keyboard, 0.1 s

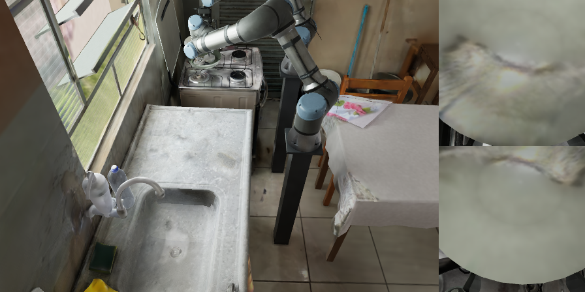R -104 1041 1972, -4 88 -47, -100 0 8, 87. L -120 1046 1761, 4 88 47, 100 0 -8, 87. Camera 1109, -1 72 70, 100 2 0

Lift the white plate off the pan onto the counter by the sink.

L> x1
